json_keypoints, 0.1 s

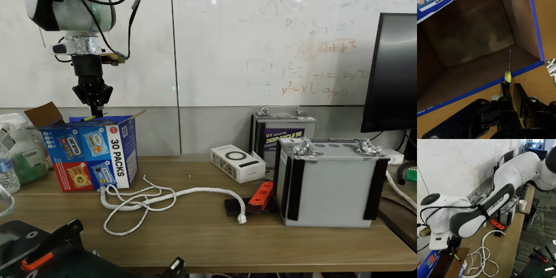R 466 361 276, 1 0 -100, 16 -99 1, 12. Camera 11 -261 424, 84 43 -33, 45 -89 -2
{"arm": {"points": [465.0, 361.0, 395.5, 463.6, 376.4, 275.4, 468.6, 344.8, 275.6]}}

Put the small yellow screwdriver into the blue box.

{"arm": {"points": [465.6, 363.4, 395.1, 463.8, 373.3, 275.1, 466.9, 353.5, 275.1]}}
